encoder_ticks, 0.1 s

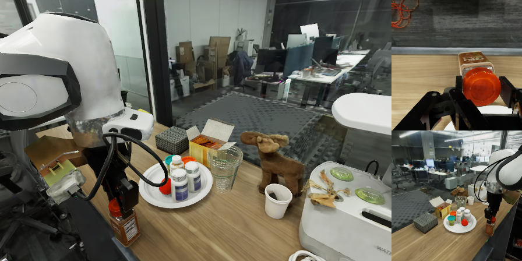R joints -14 -3 11 -153 1 149 -5, 416 -20 97, 0 1 -100, 0 100 1, 44. Camera 304 -346 423, 65 61 -45, 68 -74 -2
1892,2015,2169,309,2059,3745,1990,44

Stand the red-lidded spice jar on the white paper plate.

1895,1947,2171,324,2071,3666,1998,4
